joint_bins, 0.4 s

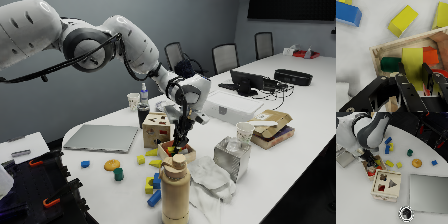R joints -13 68 6 -66 -1 115 18, 648 -66 76, -31 15 -94, 47 88 -1, 29. Camera 126 -650 646, 57 69 -44, 77 -64 -1

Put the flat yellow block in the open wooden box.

129 130 128 130 128 127 128 13
